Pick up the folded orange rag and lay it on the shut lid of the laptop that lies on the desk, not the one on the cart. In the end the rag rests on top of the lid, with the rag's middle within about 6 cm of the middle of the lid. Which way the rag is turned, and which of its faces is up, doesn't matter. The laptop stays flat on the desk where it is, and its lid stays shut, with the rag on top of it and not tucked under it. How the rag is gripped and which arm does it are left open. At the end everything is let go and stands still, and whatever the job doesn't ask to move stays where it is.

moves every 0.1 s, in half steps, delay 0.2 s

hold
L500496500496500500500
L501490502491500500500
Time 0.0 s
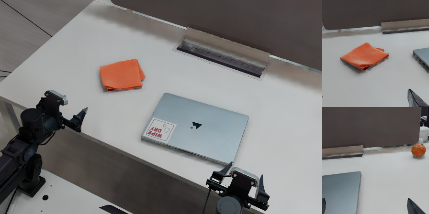C547 R559746418544499590590510457088 L432751487553509584584504447089

L500484504487500498500
L501478506484500495500
L502476508479500495500
L504472512477498494500
L507472517471498492500
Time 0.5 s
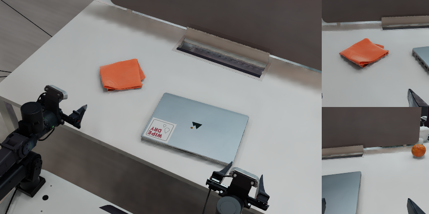C547 R559746418544499590590510457088 L432748489552517584585499447089

L508472523469498492500
L510472528466496491500
L512474536463494490500
L514478544460494489500
L513482552458492488500
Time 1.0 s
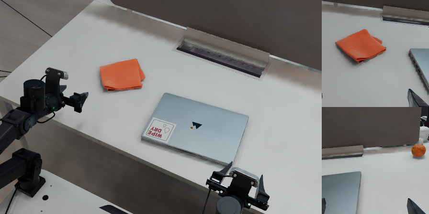C547 R559746418544499590590510457088 L433741494551534579586482452089

L514488558457490486500
L513496563457490486500
L511504569457488486500
L511512573454486486500
L510520576454484486500
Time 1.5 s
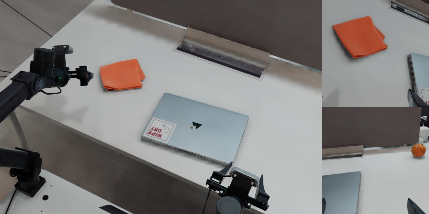C547 R559746418544499590590510457088 L436739510548556567587461469089

L508526575456484485500
L504534572456484485500
L501542572458482484500
L497548567459482486500
L497552563461482486500
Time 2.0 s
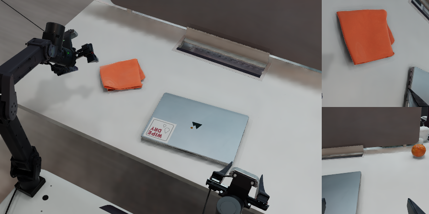C547 R559746418544499590590510457088 L438745530547572551585447498089

L493552556464484487500
L494552548466484486500
L492550540468484487500
L493546533472486490500
L493540526477488491500
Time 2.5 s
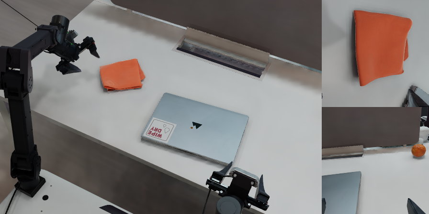C547 R559746418544499590590510457088 L436759546547581535578443526089

L494532519480490492500
L498522513485492492500
L498510505490496494500
L500500500495498496500
L501496497
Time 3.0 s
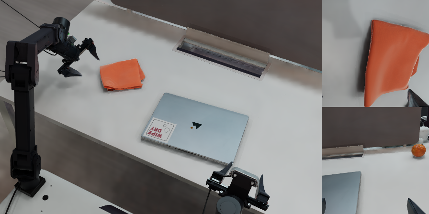C547 R559746418544499590590510457088 L434768552548583527572444541089

L501496497
L501496497
L503496496
L501496497
hold
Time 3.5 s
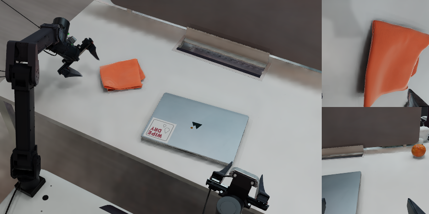C547 R559746418544499590590510457088 L434769552549583527572444542089

hold
hold
hold
L517522507500502500468
L532542513500502500468
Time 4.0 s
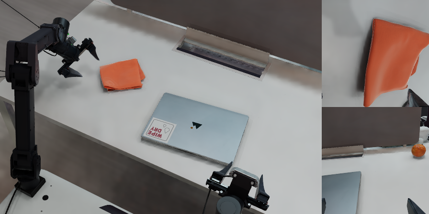C547 R559746418544499590590510457088 L434769552550583526571444542089

L530546514501500502481
L526544511
L520540512
L515540512
L514536509
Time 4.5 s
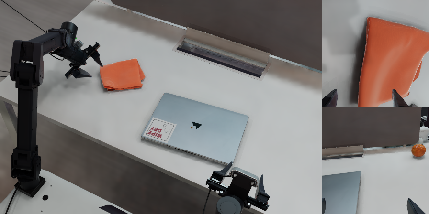C547 R559746418544499590590510457088 L440775554550583526571444541057

L507522505
L505520504
L505522504
L505524504
L505524504
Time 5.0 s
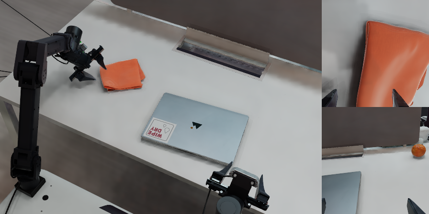C547 R559746418544499590590510457088 L443780555550583526571444542057

L505524504
L506524503
L504520503
L500520500
L499520498
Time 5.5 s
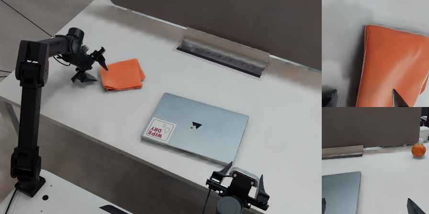C547 R559746418544499590590510457088 L444782556550582527571443541057

L499520498
L496520497
L496518497
L497516495
L497516495
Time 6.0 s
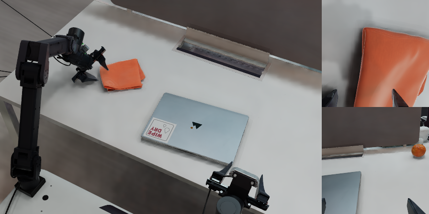C547 R559746418544499590590510457088 L444782557551582528570442541056

L497516495
L497516495
L497516495
L497516495
L497516495
L497516495
L497516495
L500520496497500504460
L501524497497500504460
L505522497496500502460
L508516498498502501478
L503512496496500502486
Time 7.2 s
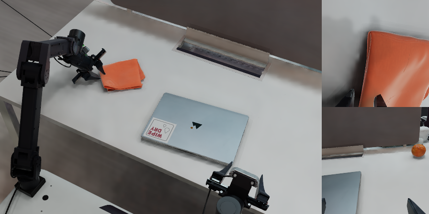C547 R559746418544499590590510457088 L445785557550582527571443541019

L498510496496500502490
L503480494499500498490
L510450493500498496490
L526418484503498489490
L540388486510500484490
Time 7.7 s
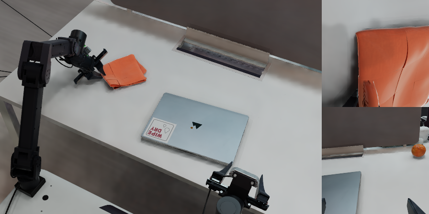C547 R559746418544499590590510457088 L446785557551582527571443541012

L553374486513502477490
L559380478512502476490
L563388474512500476490
L565392473513500477490
L562400477513500477490
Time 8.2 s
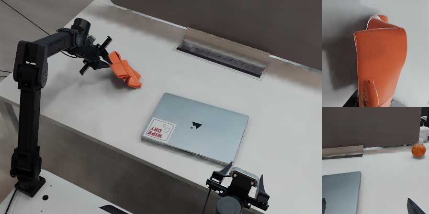C547 R559746418544499590590510457088 L456765552559575531564434538011

L558404477511502478490
L550414479510502481490
L548420479511502483490
L530440489509500486490
L512462498507500492490
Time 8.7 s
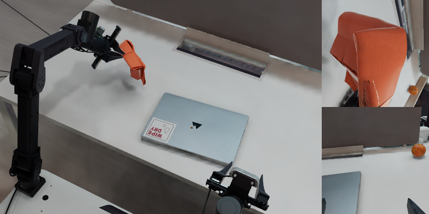C547 R559746418544499590590510457088 L469748547567565535556424535011

L499476503506500495490
L499476503506500495490
L499476503506500495490
L501472502507502496490
L501478502505502497490
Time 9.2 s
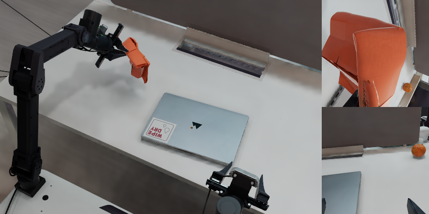C547 R559746418544499590590510457088 L471745546569563537553422534011

L502488499
L502492499
L502494499
hold
hold
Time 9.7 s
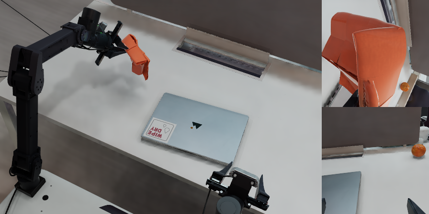C547 R559746418544499590590510457088 L471742546570561538552421532011

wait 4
L511502499
L542504494498500501491
L587508489497500504491
L633518474495500507491
L661524454495498507491
